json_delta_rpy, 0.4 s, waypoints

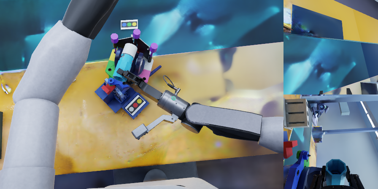R 387 62 208, 61 79 6, 1 -8 100, 42. L 615 -121 326, 39 -53 -76, -9 -84 54, 54. Camera 151 -13 854, 25 3 -97, -9 -99 -6

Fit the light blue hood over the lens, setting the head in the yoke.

{"right": {"position": {"x": 0.0, "y": 0.2, "z": -9.4}, "rotation": {"roll": 0.1, "pitch": 0.0, "yaw": 0.1}, "grip": 0.00}, "left": {"position": {"x": 0.0, "y": -0.1, "z": 0.0}, "rotation": {"roll": 0.0, "pitch": 0.0, "yaw": 0.1}, "grip": 0.78}}
